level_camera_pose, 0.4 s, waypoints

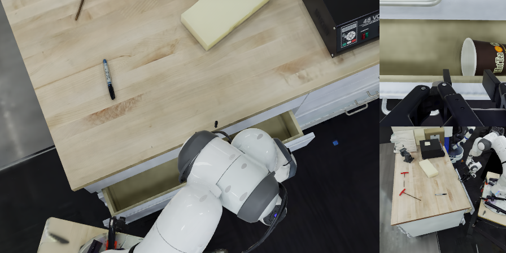R 145 1683 316, -25 79 56, 92 1 40, 44. Camera 1525, 0 97 26, 100 0 0
R536921329475579556592501540044

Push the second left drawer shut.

R551928322476579556592501539044
